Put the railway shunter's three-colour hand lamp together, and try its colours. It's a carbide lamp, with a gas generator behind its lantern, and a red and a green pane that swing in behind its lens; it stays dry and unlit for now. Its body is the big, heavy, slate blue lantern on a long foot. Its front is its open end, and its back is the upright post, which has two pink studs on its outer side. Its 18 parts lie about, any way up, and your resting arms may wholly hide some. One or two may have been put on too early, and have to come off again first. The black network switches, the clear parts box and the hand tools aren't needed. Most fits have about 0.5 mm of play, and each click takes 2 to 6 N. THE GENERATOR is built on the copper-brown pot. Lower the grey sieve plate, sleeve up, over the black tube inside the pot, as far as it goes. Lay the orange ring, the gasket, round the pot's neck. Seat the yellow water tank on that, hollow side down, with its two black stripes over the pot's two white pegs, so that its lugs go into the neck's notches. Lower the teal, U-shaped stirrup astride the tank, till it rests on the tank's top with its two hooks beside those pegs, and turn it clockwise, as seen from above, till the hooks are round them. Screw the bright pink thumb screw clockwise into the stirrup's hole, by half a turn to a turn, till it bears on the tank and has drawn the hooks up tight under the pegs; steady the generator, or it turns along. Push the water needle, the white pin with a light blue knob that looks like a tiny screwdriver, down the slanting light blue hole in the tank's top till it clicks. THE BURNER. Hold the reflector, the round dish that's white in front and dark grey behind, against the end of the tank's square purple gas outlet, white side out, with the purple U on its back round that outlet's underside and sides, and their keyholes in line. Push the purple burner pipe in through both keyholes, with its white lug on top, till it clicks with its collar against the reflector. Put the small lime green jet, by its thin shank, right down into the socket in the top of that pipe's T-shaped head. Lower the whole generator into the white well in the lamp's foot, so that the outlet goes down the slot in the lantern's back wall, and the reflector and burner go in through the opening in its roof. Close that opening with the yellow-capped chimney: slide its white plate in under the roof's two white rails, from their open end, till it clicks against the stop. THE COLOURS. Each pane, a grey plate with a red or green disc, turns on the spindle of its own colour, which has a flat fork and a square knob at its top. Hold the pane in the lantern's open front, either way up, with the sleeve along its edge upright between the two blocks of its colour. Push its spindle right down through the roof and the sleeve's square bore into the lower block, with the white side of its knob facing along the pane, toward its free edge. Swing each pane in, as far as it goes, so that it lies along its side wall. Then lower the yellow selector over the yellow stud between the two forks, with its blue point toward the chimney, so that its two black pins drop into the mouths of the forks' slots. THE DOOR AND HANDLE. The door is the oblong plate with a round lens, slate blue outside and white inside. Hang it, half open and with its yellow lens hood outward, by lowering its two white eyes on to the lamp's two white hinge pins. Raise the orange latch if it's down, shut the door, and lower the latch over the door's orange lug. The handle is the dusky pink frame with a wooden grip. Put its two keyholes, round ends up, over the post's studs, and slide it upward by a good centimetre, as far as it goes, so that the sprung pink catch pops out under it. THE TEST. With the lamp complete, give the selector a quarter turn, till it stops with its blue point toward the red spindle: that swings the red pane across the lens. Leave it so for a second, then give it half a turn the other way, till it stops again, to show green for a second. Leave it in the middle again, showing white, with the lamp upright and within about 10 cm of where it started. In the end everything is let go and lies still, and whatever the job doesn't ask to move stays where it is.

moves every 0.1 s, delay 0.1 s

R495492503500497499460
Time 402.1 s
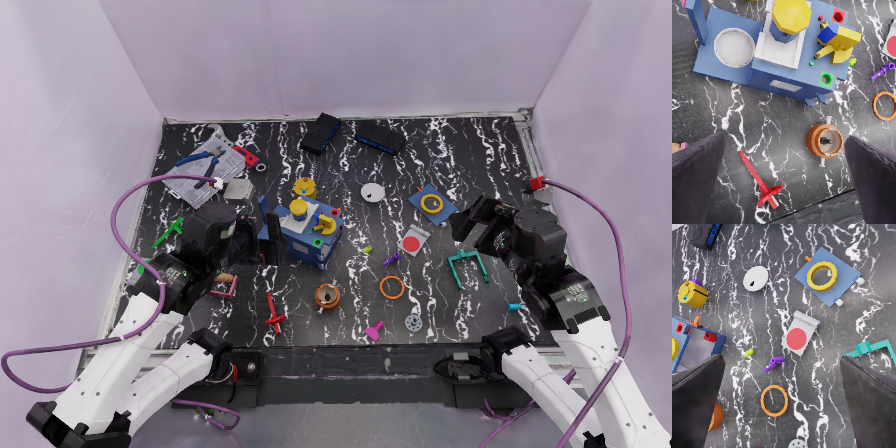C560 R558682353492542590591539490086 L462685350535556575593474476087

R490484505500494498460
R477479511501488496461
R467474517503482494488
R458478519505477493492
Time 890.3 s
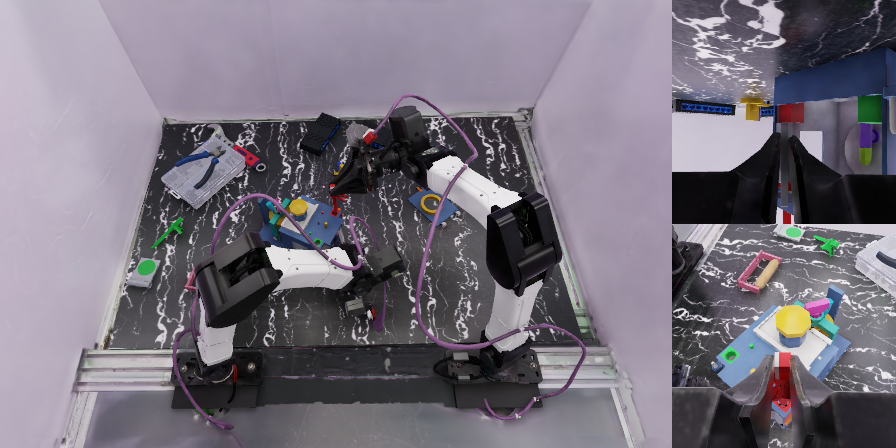C560 R491690375403516482482500598011 L497729363489581557403503477005

L492501501501499504496
L492501501500499503496
L493501501500499503496
L493501501500499503496
L495501500
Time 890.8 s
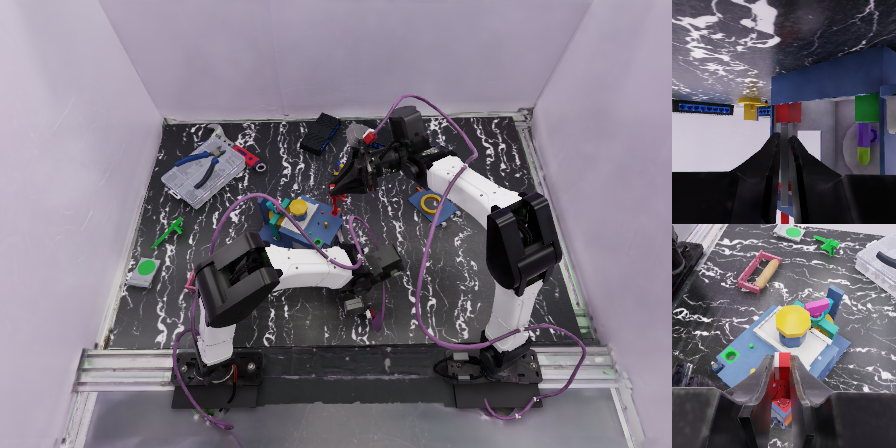C560 R491690375403516482482500598011 L496729364488581557403502476005

L497501500
L498501500
hold
hold
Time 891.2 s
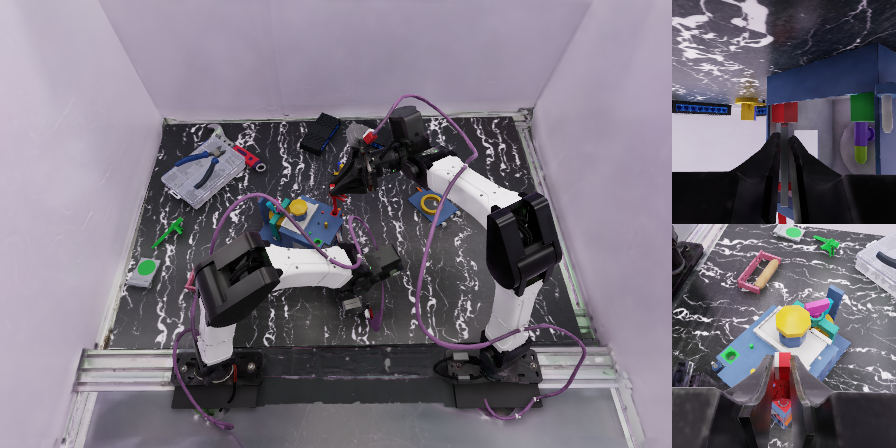C560 R491690375403516482482500598011 L495729364487581557403501476005

hold
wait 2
R502500501500500502490 L502500498
R504500502500500503490 L503500498
R505501502499499505490 L503500497
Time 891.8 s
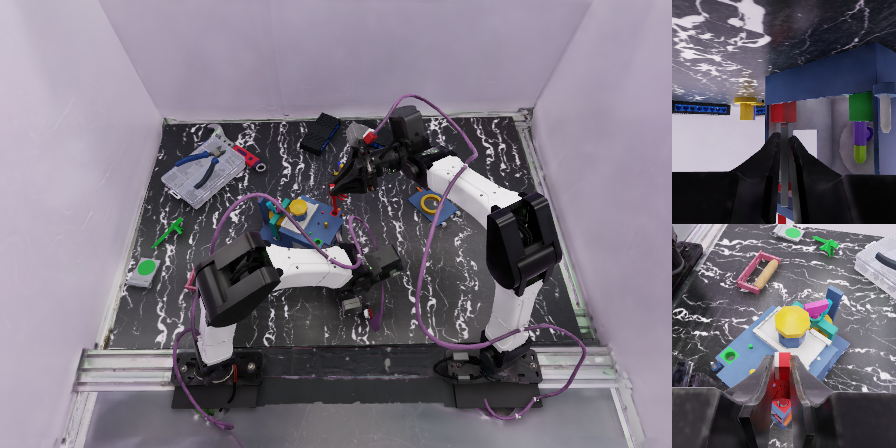C560 R491690376403515482482498598011 L495729364486581557403500476005

R506504500497499505490 L503500497
R506506498496499503490 L504500497
R504505497497499502490 L504500498
R503504497 L504500498
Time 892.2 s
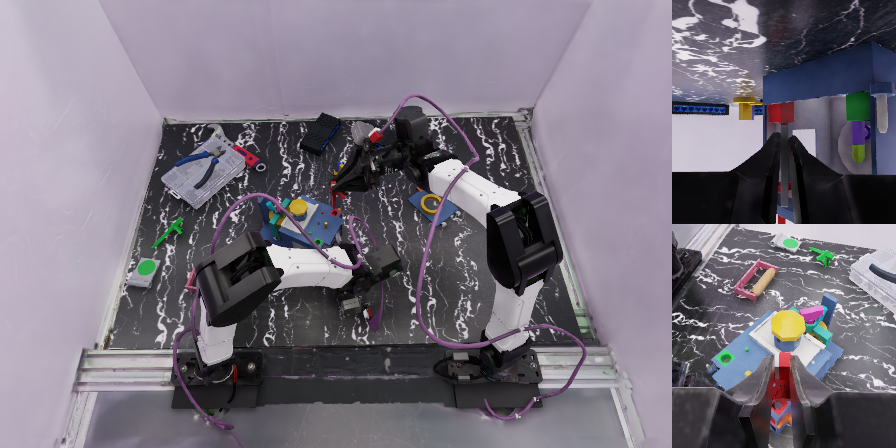C560 R491689377402511481481496598011 L494730364485580558403499476005

R503506498497500499490 L504500498
R503508497496500499490 L503499498
R503508498496501498490 L503499498
R503507498497501498490 L504499499
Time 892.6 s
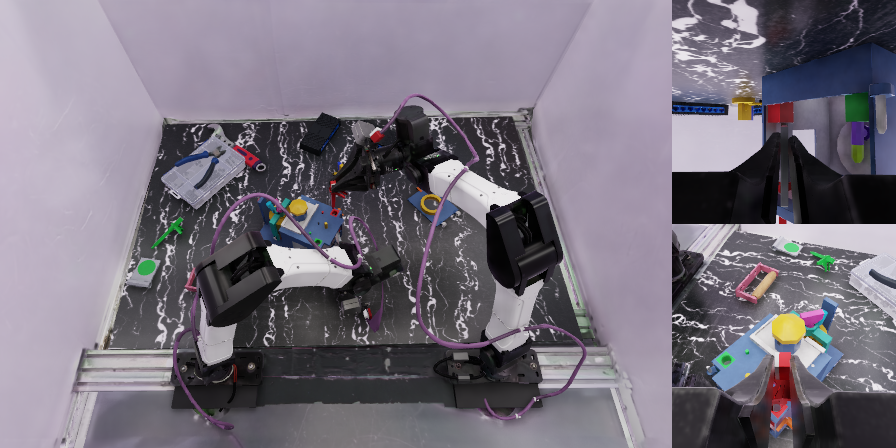C560 R491689376402510480480497598011 L494730364485580557403499475005

R502503500 L504499499
L504499499
L504499499
L503499500
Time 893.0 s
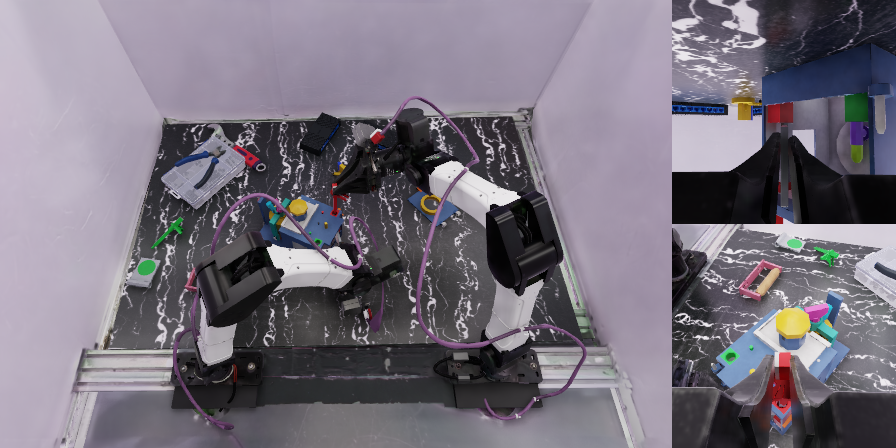C560 R492690376402510481480499598011 L494730364485580558403500475005

L503499500
hold
R499498501
R499498501
